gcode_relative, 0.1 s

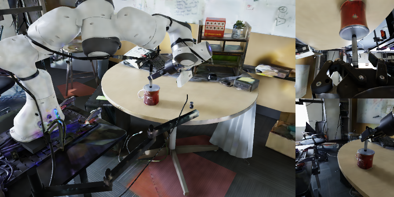R 497 -238 164, -3 82 -56, -100 -4 0, 73. Camera -433 -858 656, 71 50 -49, 57 -82 0

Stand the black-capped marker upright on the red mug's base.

G91 G1 X0.5 Y-11.1 Z8.9 A0.0 B0.0 C0.0 S80.3
